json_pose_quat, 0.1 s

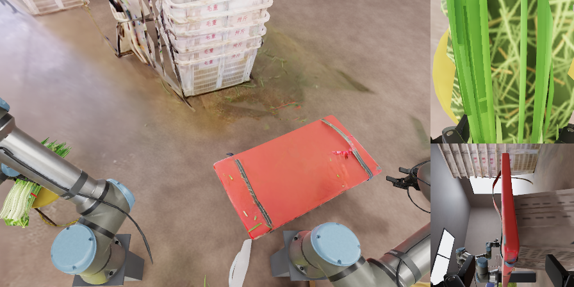R 339 -854 -16, 40 92 0, 0 -1 -100, 88. L 336 799 -63, 0 -1 -100, -14 -99 1, 88. Camera -118 -1 970, 54 -3 -84, -2 -100 3
{"right": {"position": [0.339, -0.854, -0.016], "rotation": [0.691, -0.694, 0.143, -0.146], "gripper": 0.088}, "left": {"position": [0.336, 0.799, -0.063], "rotation": [0.003, 0.998, -0.070, -0.002], "gripper": 0.088}}

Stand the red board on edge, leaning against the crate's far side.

{"right": {"rotation": [0.691, -0.694, 0.143, -0.147]}, "left": {"position": [0.339, 0.802, -0.019], "rotation": [0.001, 0.998, -0.069, -0.001]}}
